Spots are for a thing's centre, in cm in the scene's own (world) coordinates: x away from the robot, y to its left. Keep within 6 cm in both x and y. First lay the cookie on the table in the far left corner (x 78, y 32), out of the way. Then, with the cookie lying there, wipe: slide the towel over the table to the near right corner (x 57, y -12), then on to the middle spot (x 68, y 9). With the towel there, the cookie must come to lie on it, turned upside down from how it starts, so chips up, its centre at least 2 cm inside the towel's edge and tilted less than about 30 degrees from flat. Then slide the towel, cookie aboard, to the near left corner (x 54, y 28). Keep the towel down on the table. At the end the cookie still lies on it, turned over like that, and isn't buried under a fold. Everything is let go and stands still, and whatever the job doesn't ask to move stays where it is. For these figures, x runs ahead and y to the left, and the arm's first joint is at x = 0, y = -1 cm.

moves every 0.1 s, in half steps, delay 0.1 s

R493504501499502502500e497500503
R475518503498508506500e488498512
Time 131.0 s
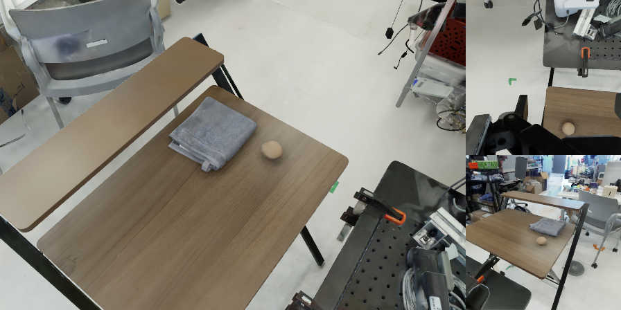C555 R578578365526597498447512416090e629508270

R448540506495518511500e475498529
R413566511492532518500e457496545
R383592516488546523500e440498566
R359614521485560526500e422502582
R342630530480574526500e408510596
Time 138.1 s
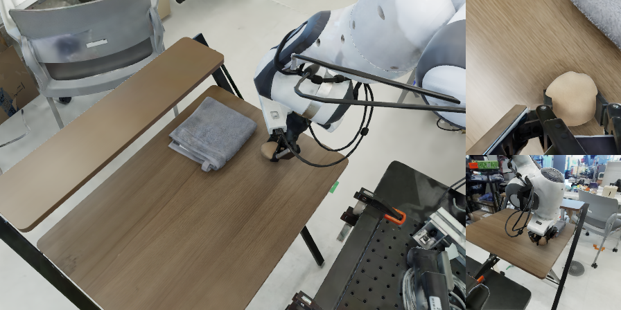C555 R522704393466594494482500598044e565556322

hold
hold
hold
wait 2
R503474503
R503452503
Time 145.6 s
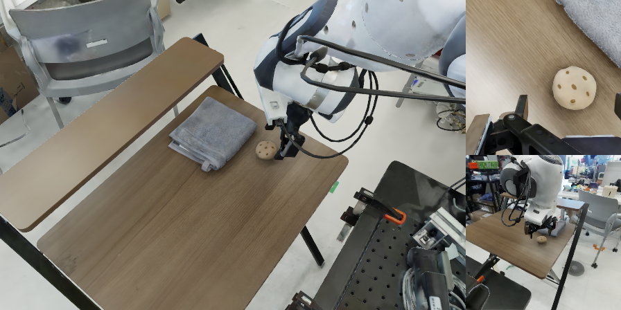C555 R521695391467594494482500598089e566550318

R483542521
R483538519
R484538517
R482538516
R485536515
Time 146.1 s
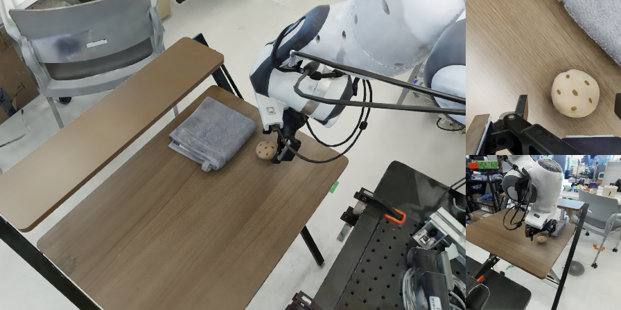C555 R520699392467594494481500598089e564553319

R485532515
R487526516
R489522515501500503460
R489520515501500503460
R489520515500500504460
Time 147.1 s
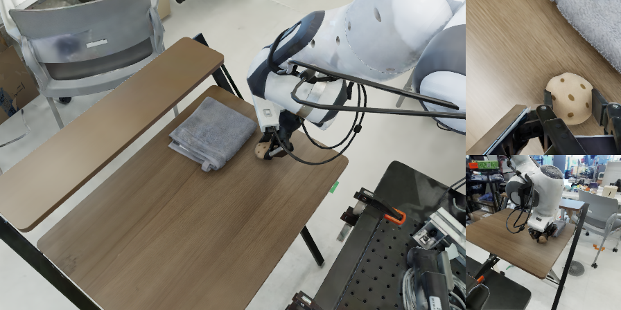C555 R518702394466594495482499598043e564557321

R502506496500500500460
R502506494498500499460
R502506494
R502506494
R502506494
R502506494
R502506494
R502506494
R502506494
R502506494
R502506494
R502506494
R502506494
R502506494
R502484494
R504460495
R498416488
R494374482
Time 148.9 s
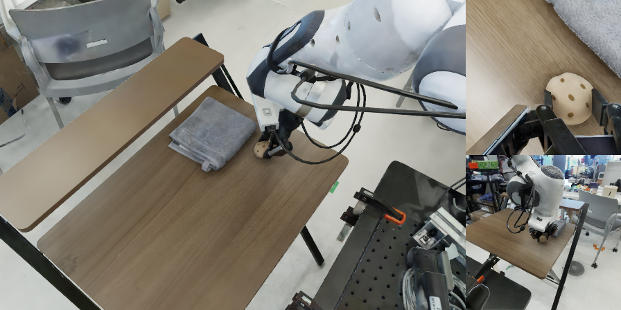C555 R517702395465594495482498598043e564556321

R473376461
R454394433
R444424411494500498490
R465456423493500495490
R468472426494500493490
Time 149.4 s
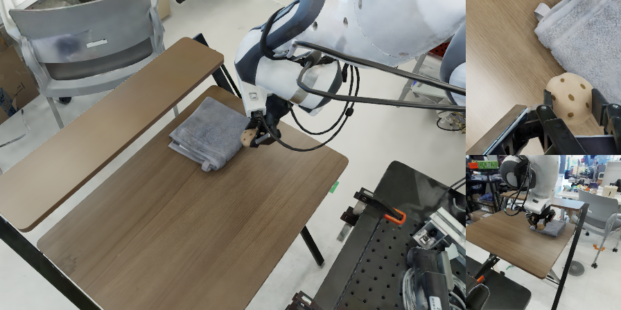C555 R507687391463593496481497598043e564548315

R467478434497502492490
R456478434499504493490
R466478447500504496490
R459478444
R453478441
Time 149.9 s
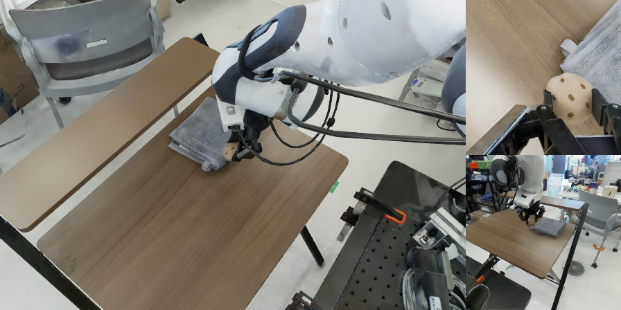C555 R497687381464593494480498598043e561548309

R444478437
R455478451
R449480451
R445482451
R436484445
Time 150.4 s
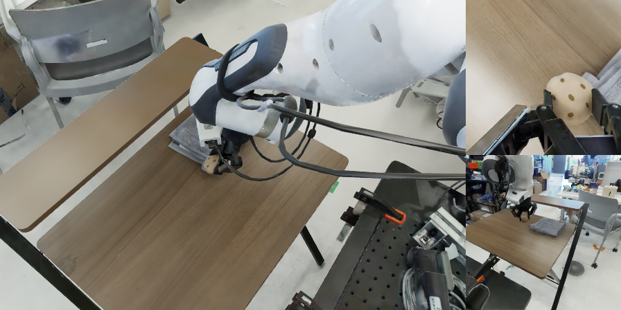C555 R487686371464593494480499598043e558548304

R450486458
R447490456500502494490
R442492456500502494490
R433494453502502494490
R447494461
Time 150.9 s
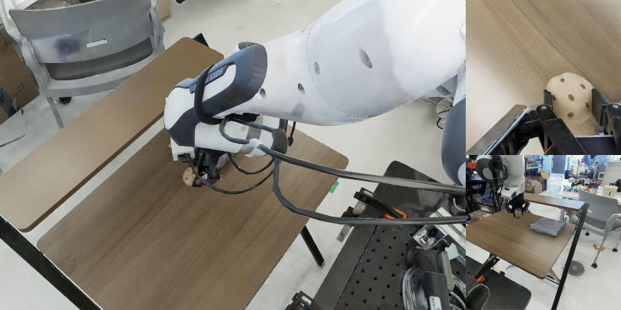C555 R475684362464593493480500598043e555549299

R443494459
R442494458502504494490
R432492454502504496490
R446492464
R443494461
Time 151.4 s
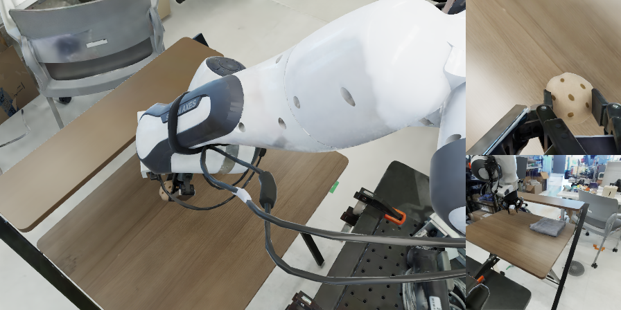C555 R463684353464593493480500598043e551552295

R441494460502502494490
R432494456504502495490
R446492464504502495490
R443494461502502494490
R440494462502504494490
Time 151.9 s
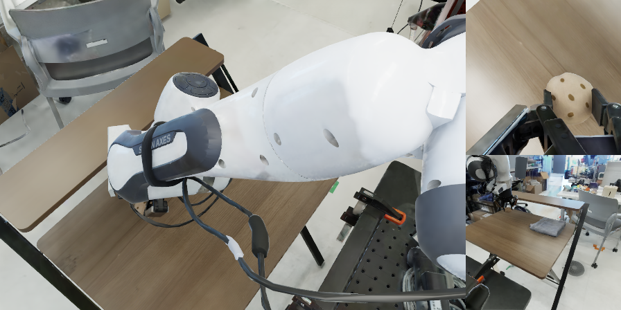C555 R452684345464593493480500598043e548556290

R431492458502504494490
R445492466502502494490
R443492461502502494490
R440492457500502494490
R429492451500502494490
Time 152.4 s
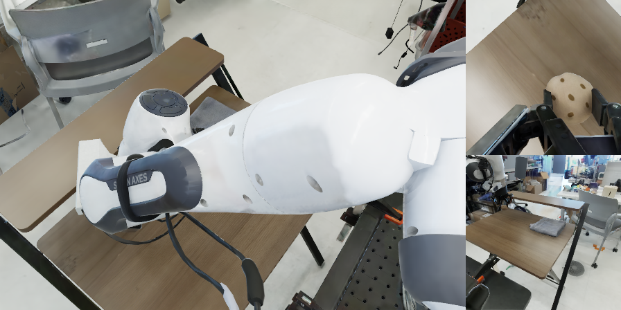C555 R440685337464593494481499598043e545562286

R444492462500500494490
R443502461502500494490
R439512459503502493490
R432520456503502493490
R445514466503502493490
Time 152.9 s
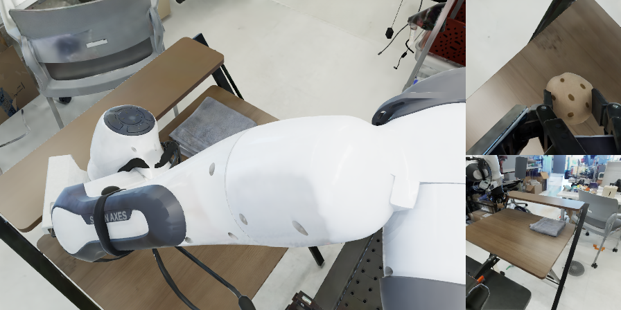C555 R429686329464593493481500598043e542569283

R462532478504500495490
R478542491504500495490
R487548499502502494490
R490544502502502494490
R488534504
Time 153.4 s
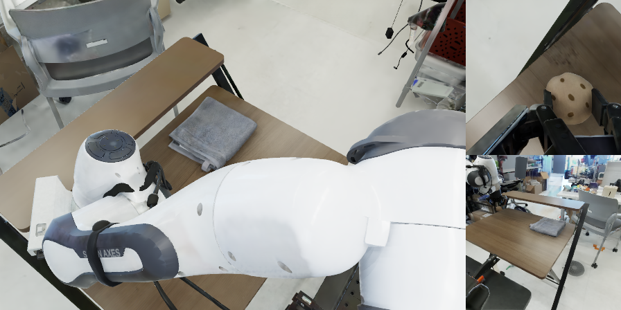C555 R424694324465593493481500598043e540579282

R488524504
R488508502
R489504500
R491502501
R491502501
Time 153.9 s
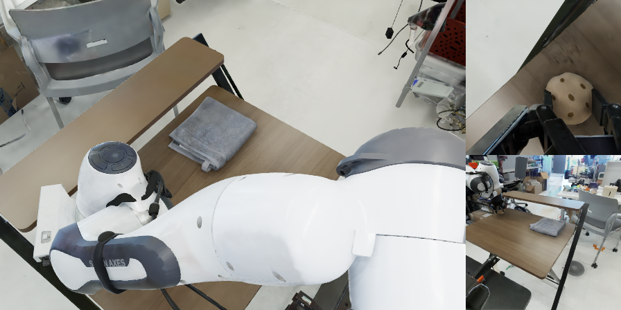C555 R423700324465593493481500598043e539586283

R493506501
R496508500
R496504500
R496498500
hold
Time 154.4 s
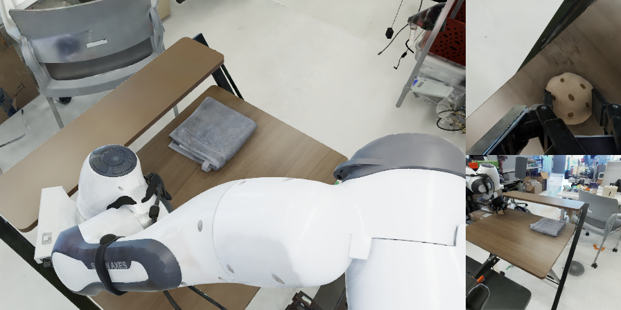C555 R422702325465593493481500598043e539588283

R499498497502502496540
R501498498502502496540
R501498498502502496540
R501498498502500496538
R499492497502500496529
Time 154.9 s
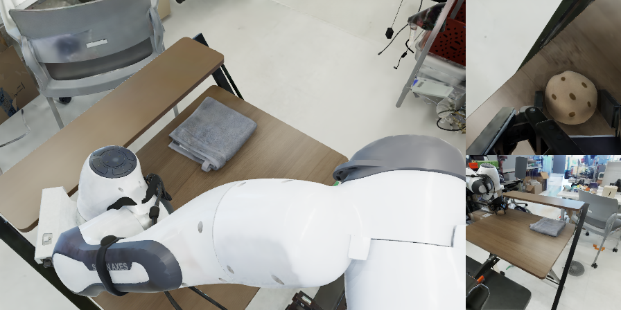C555 R423703325465593494481500598065e539589283

R499492497501500498520
R499492497501500498510
R501496498
hold
hold
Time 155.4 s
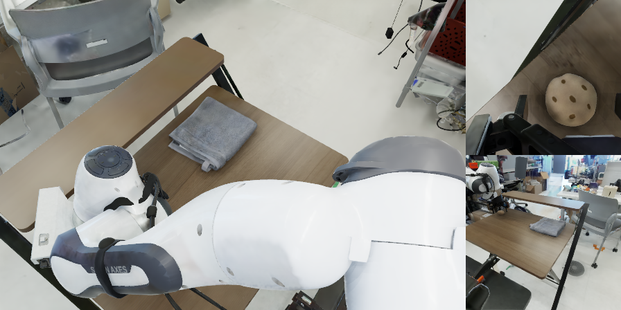C555 R422702324466594494482499598089e539589283

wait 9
R510478502
R518458503
R537420511500504500500
R551386517
R563394535499504502500
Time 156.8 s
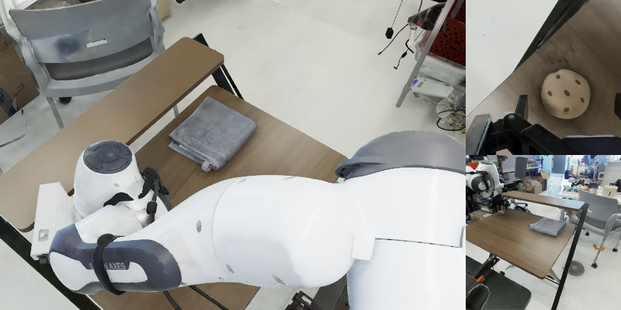C555 R424698326467594496483499599089e539585283

R573418548497504501500
R580450557
R580476564497504501460
R573488569498502504460
R566490571498502506460
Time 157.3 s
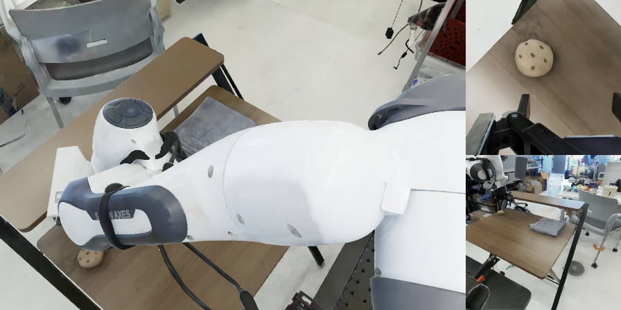C555 R435687338468595496487499599081e542570284

R561488573500502506465
R557486571500502506474
R553484570500502506484
R551484569499502508494
R551484571499502508500
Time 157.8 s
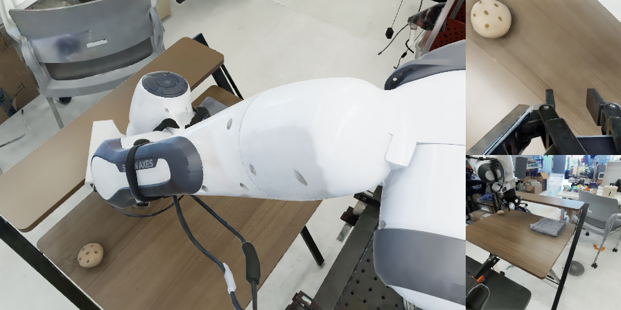C555 R446688353469595498490499599040e544566291

R551484571499502508500
R551484571499502508500
R549484570499500508500
R549486568497500507500
R548486568497500507500
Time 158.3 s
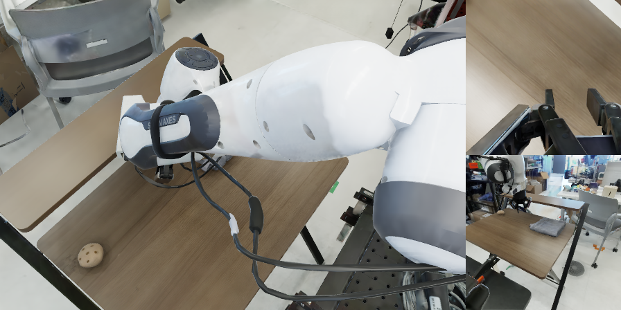C555 R457688369468595499493498600040e547565298

R548486566497500507500
R548486566497500507500
R546484567495500507500
R548484568495500507500
R544484570497500507500
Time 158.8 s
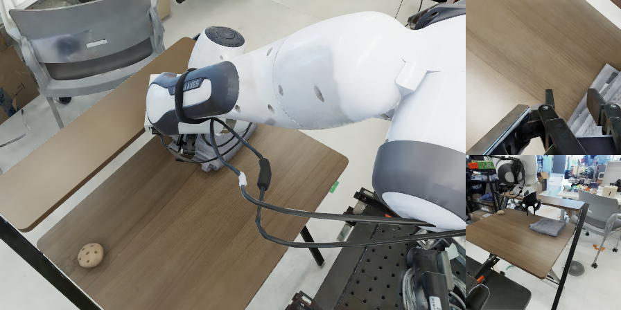C555 R468688384468595500496498600040e550565305

R543486574497500507500
R540490575497500507500
R535494571499500508500
R521496554500498506500
R513504547500498506500
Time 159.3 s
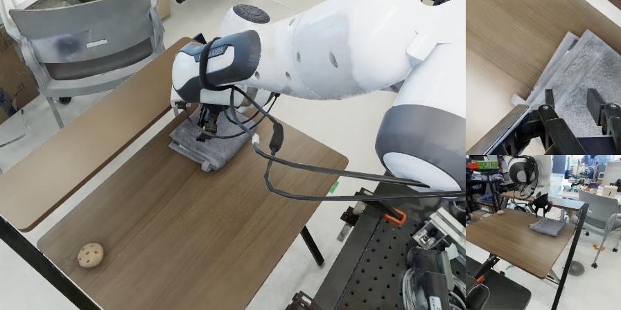C555 R479687398468595500499499600040e554565312

R507508540500498506500
R505512539501496507500
R504514536502496505500
R501514533501496507500
R498510530500496506500
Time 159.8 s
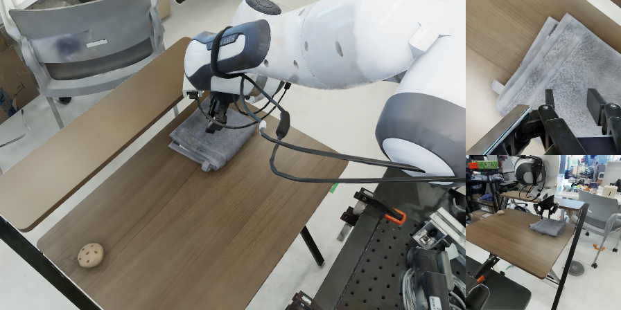C555 R484688404468595500500500600040e555566316

R496508526500496506500
R496506526501498507500
R496506526501498507500
R496508524501496507500
R492506520502496505500
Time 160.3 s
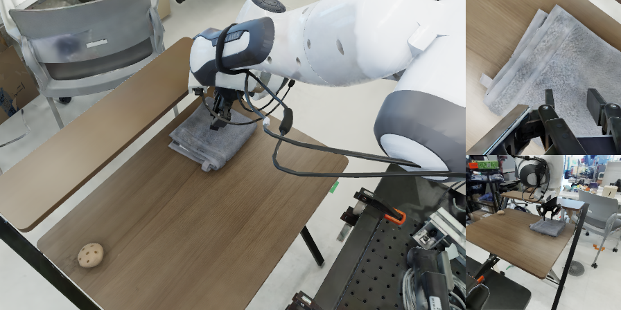C555 R486689407468595500500500600040e556568318

R489506515501496507500
R486504512500496506500
R485502509500496506500
R485502509500496506500
R487502510502496505500
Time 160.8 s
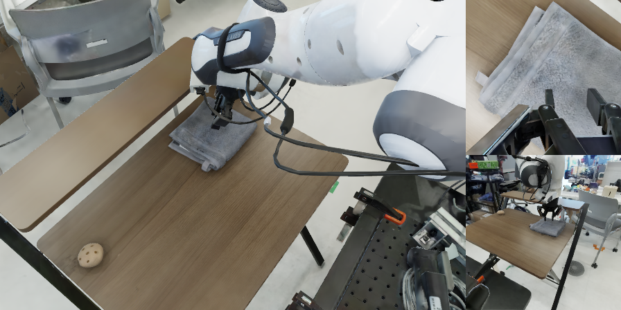C555 R486689408468595500500500600040e557568319

R490502509
R493502506
R494502504
hold
hold
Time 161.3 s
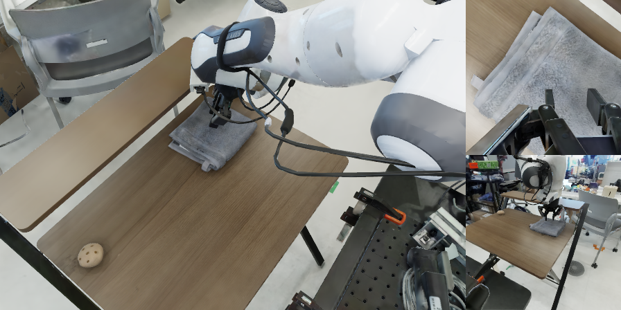C555 R485690409466594500499499600040e557570319

hold
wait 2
R493524497
R484550498
R486562498
R488566502
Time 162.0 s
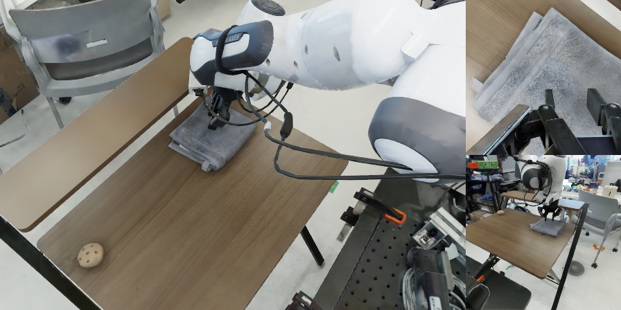C555 R484692409466594500498500600040e556572320

R492560508
R493550512
R496552509
R503568503
R520566489
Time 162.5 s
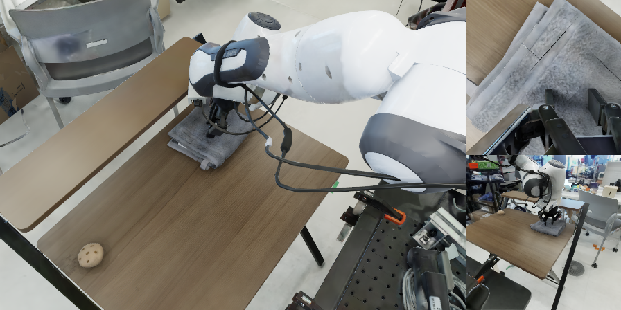C555 R483700409465594499498500600040e556579321

R538564477
R563560459
R589560442502502494500
R599560435499502491500
R621560418496500488500
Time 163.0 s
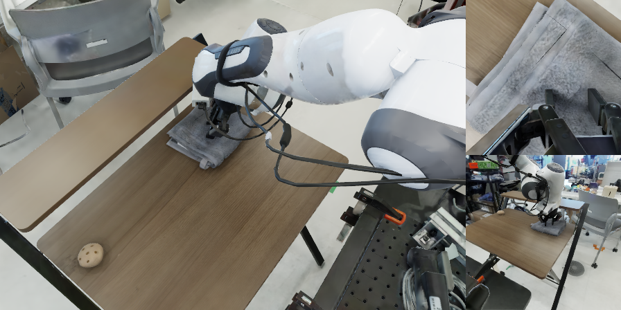C555 R483700409460592502499498600040e557577321

R610560424495500485500
R621560414495500485500
R604558422494500484500
R600558422493498486500
R612558413493498486500
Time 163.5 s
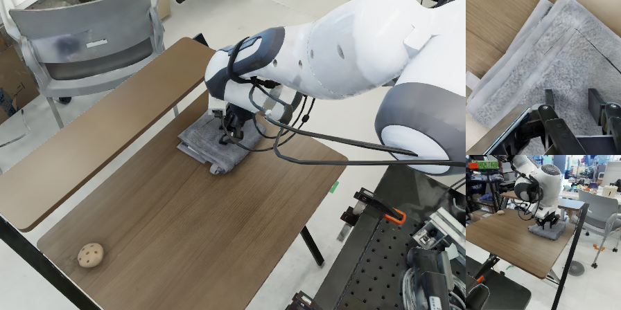C555 R492700404460592503499496600041e558569320

R624558405493500486500
R615558411493500486500
R610558414494500484500
R617558408494498484500
R603558415494500484500
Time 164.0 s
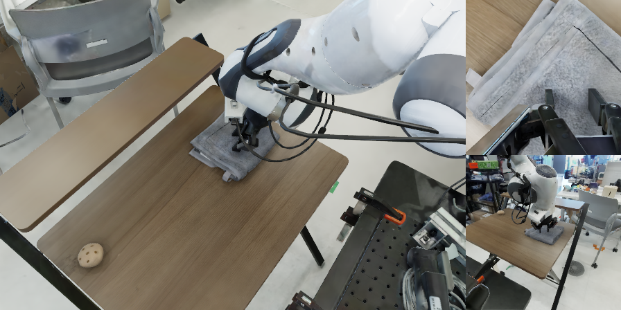C555 R500700399459591503499496600041e560562320

R615558405492500484500
R602558417492498484500
R601558419494498484500
R611560412494498484500
R601558419494500484500
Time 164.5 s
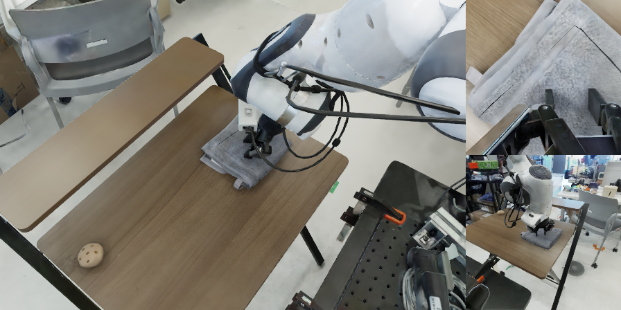C555 R507700393459591503499496600041e562557320

R612558413492500484500
R616560410492500484500
R604560418492500484500
R594560425492498484500
R594560425492498484500
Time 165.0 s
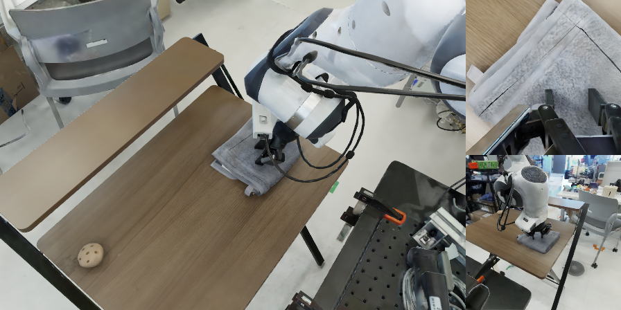C555 R514701388459591503499496600041e565553320

R594560425494500482500
R597558423494500482500
R597560423492500482500
R594558425492498482500
R593558428492498482500
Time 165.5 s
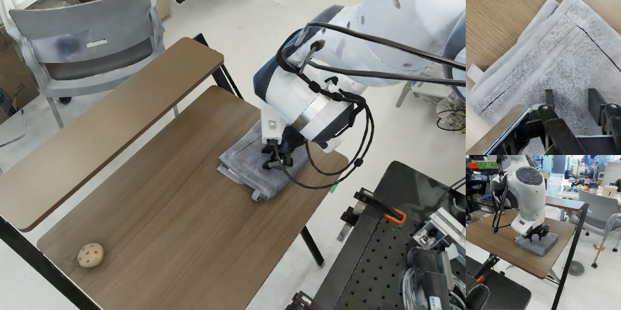C555 R518701385458591503499496600041e567551320

R590560429492500482500
R590558429492500482500
R588558430492500482500
R584558433492500482500
R578558437492500482500
